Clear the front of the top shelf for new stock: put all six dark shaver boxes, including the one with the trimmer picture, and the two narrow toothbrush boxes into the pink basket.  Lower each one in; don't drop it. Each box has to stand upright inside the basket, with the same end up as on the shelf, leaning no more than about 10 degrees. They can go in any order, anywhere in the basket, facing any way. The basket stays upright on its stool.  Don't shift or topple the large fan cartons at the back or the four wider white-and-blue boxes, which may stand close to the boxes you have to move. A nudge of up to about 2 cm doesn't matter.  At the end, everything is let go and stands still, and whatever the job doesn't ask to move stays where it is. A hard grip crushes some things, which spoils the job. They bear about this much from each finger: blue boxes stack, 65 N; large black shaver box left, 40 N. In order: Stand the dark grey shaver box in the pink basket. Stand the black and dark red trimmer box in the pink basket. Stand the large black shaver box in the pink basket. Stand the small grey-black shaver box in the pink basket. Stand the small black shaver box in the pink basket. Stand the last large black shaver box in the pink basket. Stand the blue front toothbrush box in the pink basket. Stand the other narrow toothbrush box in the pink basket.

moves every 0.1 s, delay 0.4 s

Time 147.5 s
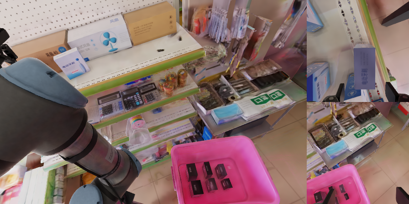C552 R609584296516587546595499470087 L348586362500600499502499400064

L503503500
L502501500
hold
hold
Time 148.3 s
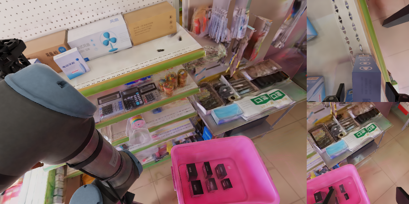C552 R609584296516587546595499470087 L353595362500600500502500400064

L500500500500501500460
hold
L500500500500500500460
L500500500500500500463
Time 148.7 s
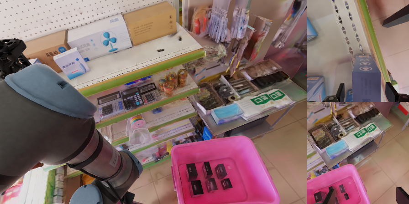C552 R609584296516587546595499470087 L353595362499600500501500400064

L500500500500500499471
L500500500500500499471
L500500500500500499471
hold
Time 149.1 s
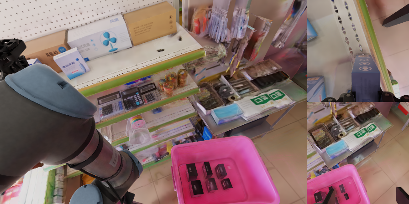C552 R609584296516587546595499470087 L353595362499600500501500400029

hold
hold
hold
L499494500
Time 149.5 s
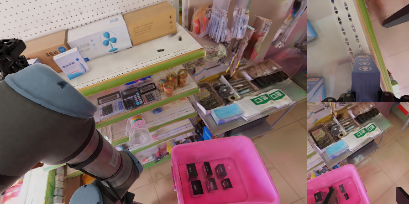C552 R609584296516587546595499470087 L353595362500600500500500400029

L499488500
L500482500
L500479500
L500483500
L500488500
L500493500
L500496500
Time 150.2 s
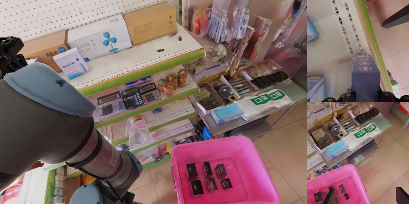C552 R609584296516587546595499470087 L353592362500600500501500400029

hold
hold
hold
hold
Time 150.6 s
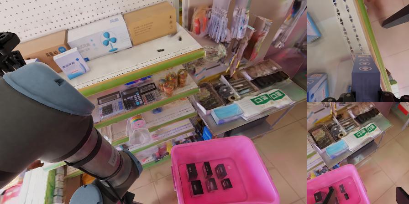C552 R609584296516587546595499470087 L353589362500600500501500400029

hold
hold
hold
hold
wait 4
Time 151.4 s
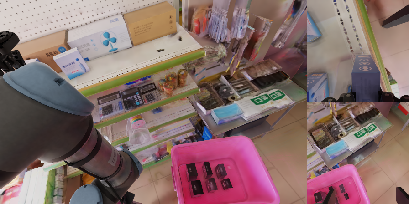C552 R609584296516587546595499470087 L353589362500600500501500400029

L510498501500502500490
L535492503500507500490
L571486503500515500490
L613479499500525500490
L599482498500522500490
L625479487500529500490
L644477471500535500490
L619482472499529500490
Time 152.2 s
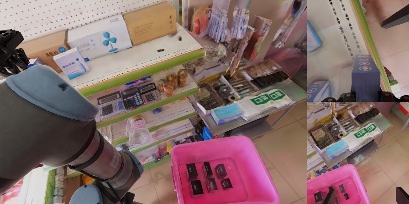C552 R609584296516587546595499470087 L360587363500600500495500400029

L633482455499534500490
L596488462499525500490
L607488446500530500490
L609489432500533500490
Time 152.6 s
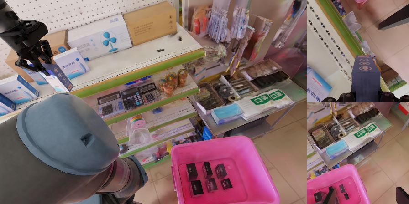C552 R609584296516587546595499470087 L390582360500600500472500404029

L587492442500527500490
L583494434500528500490
L570496436500525500490
L555497445500521500490
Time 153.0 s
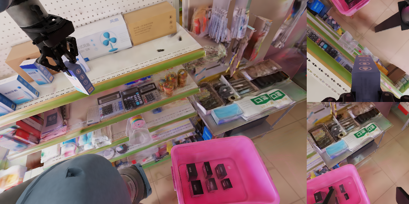C552 R609584296516587546595499470087 L418578350500600499449499414029

L538499460500515500490
L522499475500509500490
L511500486499505500490
L505500493
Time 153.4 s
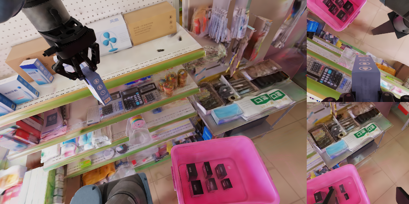C552 R609584296516587546595499470087 L439576335500600500430500428029

L503500497
L501500498
hold
hold
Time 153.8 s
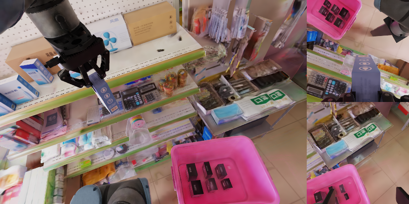C552 R609584296516587546595499470087 L446576327500600500424500436029

hold
hold
hold
L501502505501501500490
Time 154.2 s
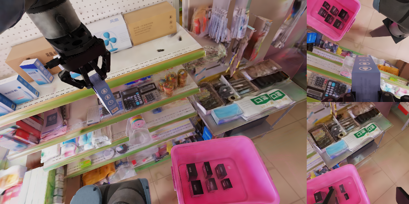C552 R609584296516587546595499470087 L446576326500600499423499436029

L505507515500506500490
L512515530501512500490
L523527548500521500490
L537541565500530500490
L554556579500538500490
L574573587500546500490
L563562568500537500490
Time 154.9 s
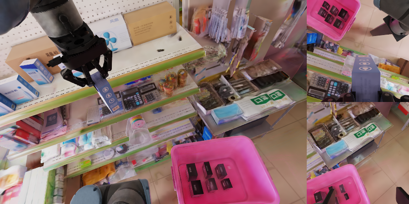C552 R609584296516587546595499470087 L447577330499600500420499440029

L580576566500542500490
L599592560500546500490
L583577546500538500490
L604596539500544500490
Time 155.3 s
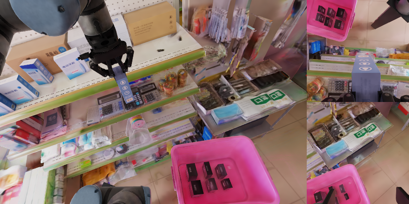C552 R609584296516587546595499470087 L458589348499600500406499465029

L580573525500533500490
L602595517500541500490
L578574509500531500490
L601598498500540500490
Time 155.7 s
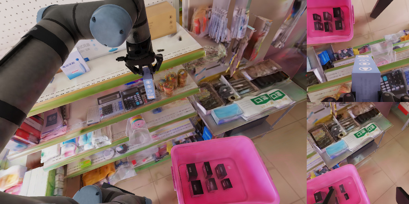C552 R609584296516587546595499470087 L479608363499600500400499500029

L578576494500530500490
L599601480500539500490
L576579481499530500490
L594602464499539500490
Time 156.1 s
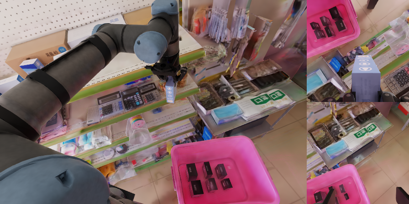C552 R609584296516587546595499470087 L500627368499600500405499530029

L571579469499530500490
L586600451500537500490
L564577459500528500490
L574596441500535500490
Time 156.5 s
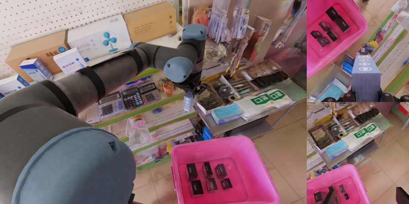C552 R609584296516587546595499470087 L522648365500600501417499556029

L554574452500526500490
L560589436500532500490
L560598423500535500490
L547580435500529500490
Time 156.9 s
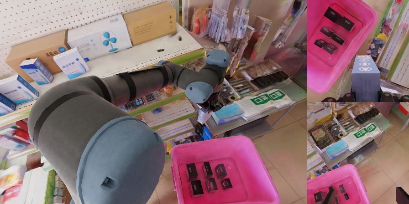C552 R609584296516587546595499470087 L541670356500600500436500577029

L544583428500530500490
L537577430500528500490
L530571433500526500490
L522557445500521500490
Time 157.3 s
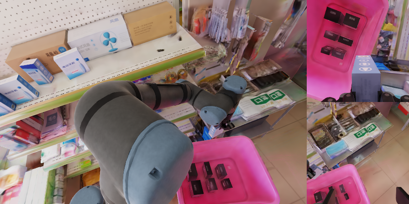C552 R609584296516587546595499470087 L555690342500600501458499591029

L513539462500514500490
L507523477500508500490
L503512487500504500490
L501506493
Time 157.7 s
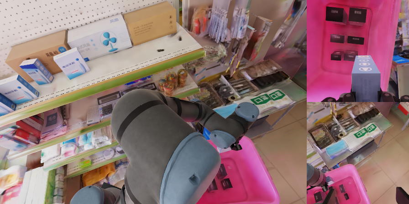C552 R609584296516587546595499470087 L565709326500600501481499598029

L500503496
L500502497
L499502498
hold
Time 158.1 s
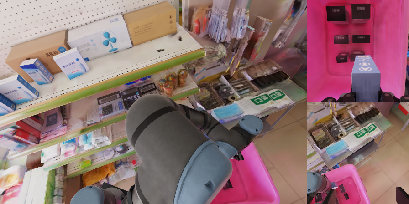C552 R609584296516587546595499470087 L568716319500600501490499599029

hold
hold
hold
hold
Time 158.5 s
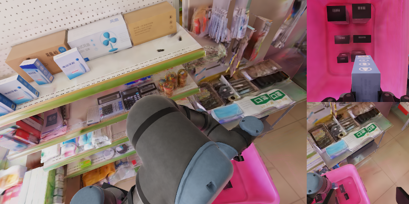C552 R609584296516587546595499470087 L568716318500600501490499600029

L503503502
L512514505
L524531510
L537552515
L549576517
L556599518
L558620515
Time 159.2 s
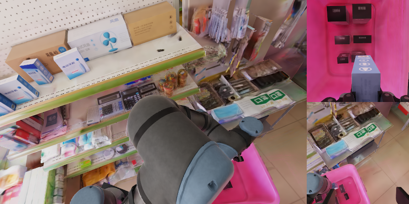C552 R609584296516587546595499470087 L568718318500600501490499600029

L545598510
L541610506
L536620501
L527597499
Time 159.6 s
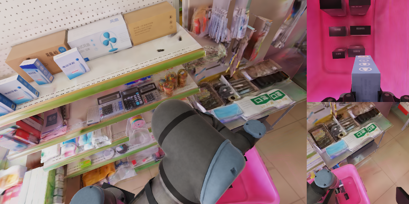C552 R609584296516587546595499470087 L579734322500600501490499600029

L523609494
L517615490
L511622485
L506619483
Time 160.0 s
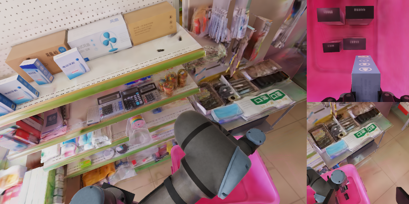C552 R609584296516587546595499470087 L589761324500600501490499600029

L501604482
L498579485
L498552490
L498530494
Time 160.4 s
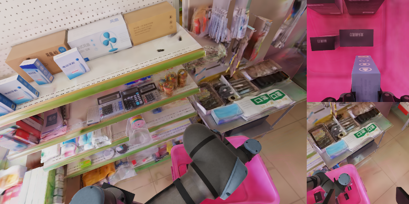C552 R609584296516587546595499470087 L594789322500600501490499600029

L500515497
L500507499
L501503499
hold
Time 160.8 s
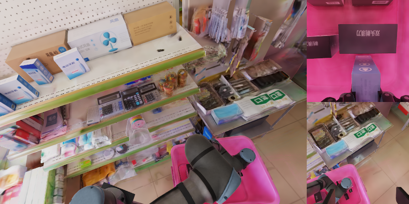C552 R609584296516587546595499470087 L594809318500600501490499600029

hold
hold
hold
hold
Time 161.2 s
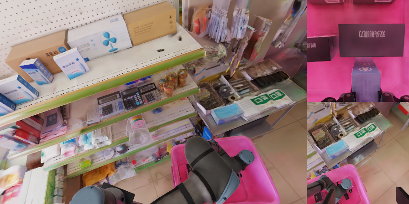C552 R609584296516587546595499470087 L593812318500600501490499600029

hold
L500499501500500500540
L500499501500500500540
L500499501500500500540
L500499500500500500540
L500499500500500500540
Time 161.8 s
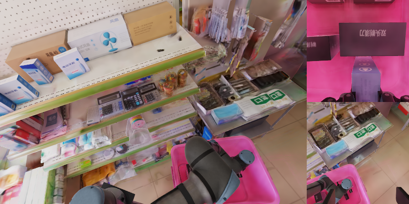C552 R609584296516587546595499470087 L594812318500600501490499600029

L500499500500500500537
L500499500500500500522
L500499501500500500519
L500499501500500500515
